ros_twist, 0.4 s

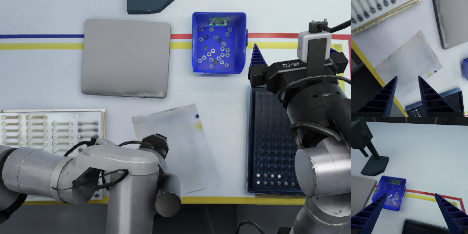R 440 -218 226, 79 12 -60, 15 -99 -1, 103. L 215 43 119, 12 2 -99, 92 -38 10, 46. Camera 288 -23 848, 2 2 -100, 0 -100 -2

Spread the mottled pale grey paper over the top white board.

right_twist: {linear: {x: 0.000, y: 0.000, z: 0.000}, angular: {x: 0.00, y: 0.00, z: 0.00}}
right_gripper: {position: 0.103}
left_twist: {linear: {x: -0.074, y: -0.080, z: -0.046}, angular: {x: -0.03, y: 0.20, z: 0.66}}
left_gripper: {position: 0.037}
